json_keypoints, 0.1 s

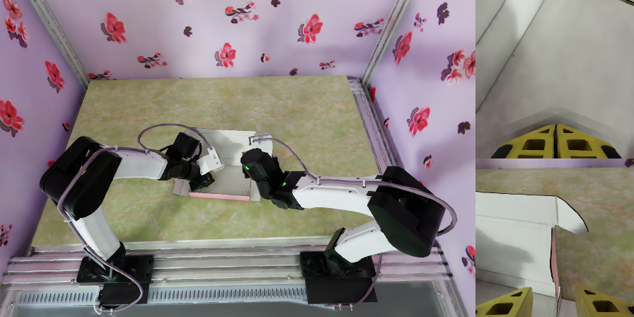R 299 -89 136, 88 14 -46, 14 -99 -4, 28. L 283 48 15, 22 -54 -81, -94 -35 -1, 0. Camera -181 -34 848, 54 0 -84, -2 -100 -1
{"right": {"points": [193.9, -105.6, 190.9, 296.1, -64.9, 137.1, 302.7, -112.7, 135.2]}, "left": {"points": [256.6, 113.4, 112.2, 273.4, 44.6, 14.8, 292.1, 51.6, 15.1]}}

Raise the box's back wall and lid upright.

{"right": {"points": [194.9, -105.3, 178.1, 296.0, -65.5, 121.8, 302.9, -113.7, 121.0]}, "left": {"points": [254.4, 116.6, 106.8, 268.7, 50.5, 7.2, 287.4, 57.5, 7.2]}}
